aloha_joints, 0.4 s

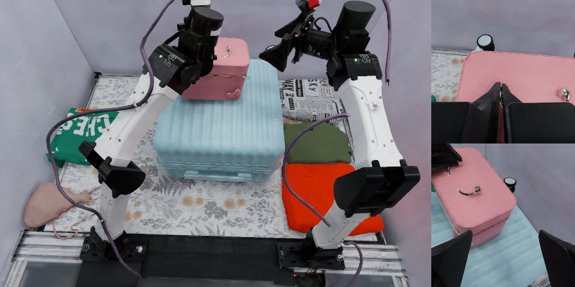R joints 4 103 115 -22 -54 -16, 465 -137 432, 52 85 -11, 85 -50 15, 86. L joints -40 121 149 -50 -44 -17, 468 56 418, 96 10 -27, 11 -99 3, 4. Camera -97 -3 847, 51 0 -86, 3 -100 1
[-0.705, 2.113, 2.605, -0.866, -0.763, -0.294, 0.05, 0.073, 1.791, 2.004, -0.379, -0.950, -0.275, 0.96]

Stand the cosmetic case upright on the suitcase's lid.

[-0.697, 2.128, 2.571, -0.896, -0.752, -0.301, 0.00, 0.073, 1.791, 2.004, -0.379, -0.950, -0.275, 0.97]
